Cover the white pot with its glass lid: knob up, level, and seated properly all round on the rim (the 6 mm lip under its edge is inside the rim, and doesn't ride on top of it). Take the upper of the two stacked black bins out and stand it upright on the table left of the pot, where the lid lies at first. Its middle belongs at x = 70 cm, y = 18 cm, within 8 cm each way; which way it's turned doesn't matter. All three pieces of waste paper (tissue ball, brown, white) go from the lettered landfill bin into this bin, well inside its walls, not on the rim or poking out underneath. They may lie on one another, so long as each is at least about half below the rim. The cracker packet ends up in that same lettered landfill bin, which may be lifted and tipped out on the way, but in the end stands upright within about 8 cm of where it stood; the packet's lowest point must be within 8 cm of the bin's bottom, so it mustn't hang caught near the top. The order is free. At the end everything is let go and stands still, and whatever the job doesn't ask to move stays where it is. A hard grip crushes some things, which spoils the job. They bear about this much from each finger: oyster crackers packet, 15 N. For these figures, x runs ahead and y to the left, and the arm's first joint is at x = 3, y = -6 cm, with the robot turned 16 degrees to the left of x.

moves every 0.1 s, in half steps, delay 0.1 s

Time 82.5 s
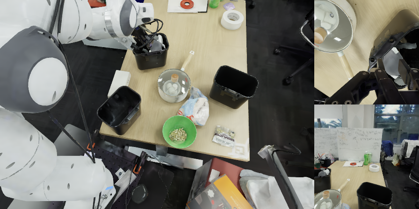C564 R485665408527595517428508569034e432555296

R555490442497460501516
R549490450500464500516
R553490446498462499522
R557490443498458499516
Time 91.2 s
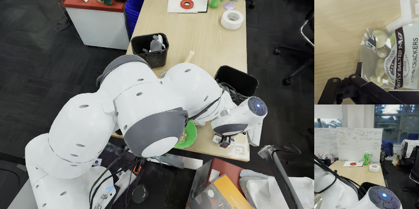C564 R572722317499600502461502408089e484582294

R506512496
R505506498
hold
hold
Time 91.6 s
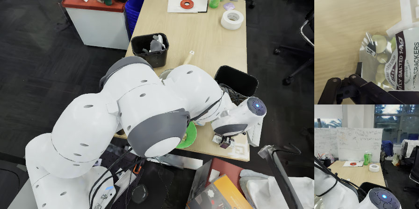C564 R573724316500600501460500408089e485583294

R497496501
R496498500
R496498500
R496498498
R496498498
R496498498
R496498498
R496498498
R496498498500498500495
R496498498500498500495
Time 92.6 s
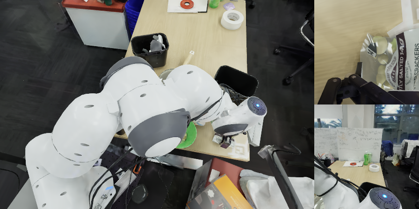C564 R573724316500600501460501408089e485584294

R496498498
R496498498
R496498498
R496498498
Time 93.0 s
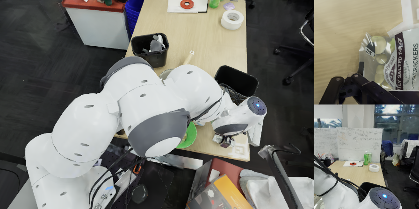C564 R573724316500600501460500408084e485584294

R496498498
R496498498
R496498498
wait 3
R501496503
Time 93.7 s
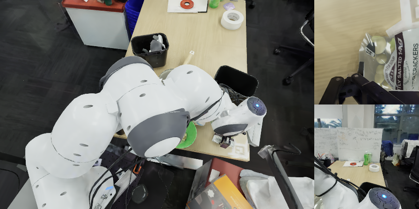C564 R573724316499600500461500408084e485583294

R501494503
R501486503
R498478504
R495440506
R489406508
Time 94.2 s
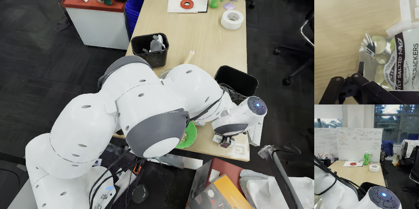C564 R573722316500600501461501408084e484582293

R474372516e442426472
R459352520e426414469
R432354531498506504500
R409364541500506504500
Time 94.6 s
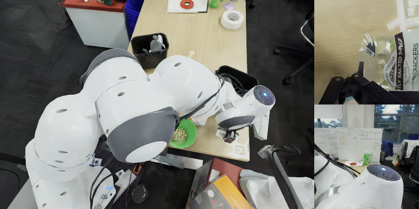C564 R572705319501600501463502407084e477573290

R391380547497506505500
R383390548497506505500
R380396546498506504500
R379400544498508504500
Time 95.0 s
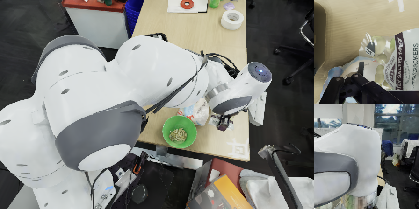C564 R559687326500600502463502407084e463562286

R384418533499508502500
R390434525499510502500
R398450517497510501500
R425468508497510501500
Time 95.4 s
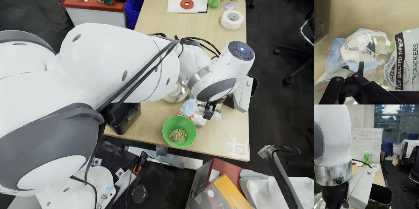C564 R543675333500600502463502407084e450554280

R425478508497512501500
R420484508499514502500
R409484509499514502500
R429486508499512502500
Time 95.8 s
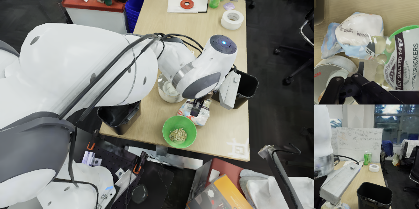C564 R531672334500600501460501408084e443551275

R426486506500512500500
R421488506500514500500
R412490508500516500500
R431490509501512498500
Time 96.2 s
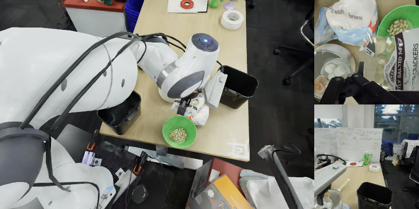C564 R519672335499600501457500410084e436550271

R429488508501512498500
R427488509501514498500
R417490511501514498500
R435490511502512496500
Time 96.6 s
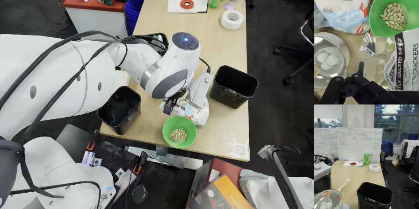C564 R509671336498600500455499411084e430549267

R431490513502514496500
R427488513504514497500
R417490515504516497500
R435488515504514497500
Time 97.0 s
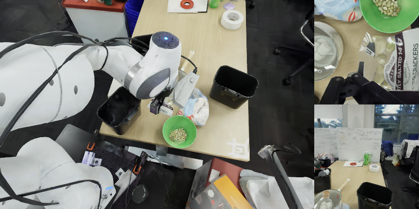C564 R496672336499600499452499412084e423549262

R430488517505514498500
R424486519506514501500
R410488521506516501500
R427488522506514501500
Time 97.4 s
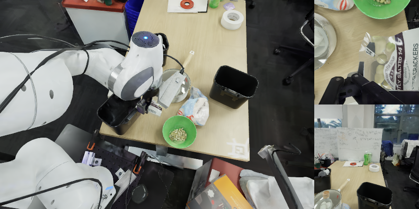C564 R485672336500600498449499414084e417549257

R423486521505514503500
R416484522505514503500
R405486523505516503500
R422484520505514504500
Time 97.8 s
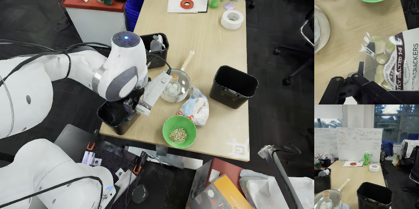C564 R474672338501600499446500416084e412550252

R422484518505514504500e484512455
R428482516505514504500
R430482517505514504500
R434482517504512506500
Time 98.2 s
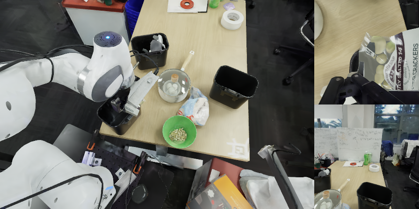C564 R464672339502600499444501417084e409552247

R445482518504512506500
R452484517504510506500
R456484517504510506500
R459484516504510506500
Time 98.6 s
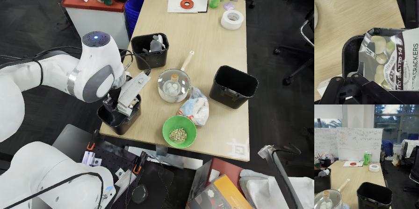C564 R458672339503600500442501419084e408553244

R461484517504510506500
R463484517504508506500
R463484517504508506500
R463484517501508507500
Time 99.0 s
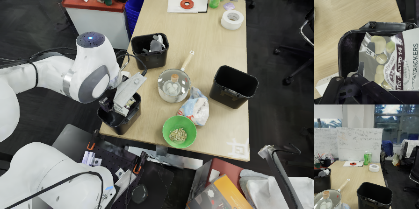C564 R455672339503600500441502419084e407554242

R470482516501508507500
R474482516503508508500
R479482516504508506500
R481482517504508506500
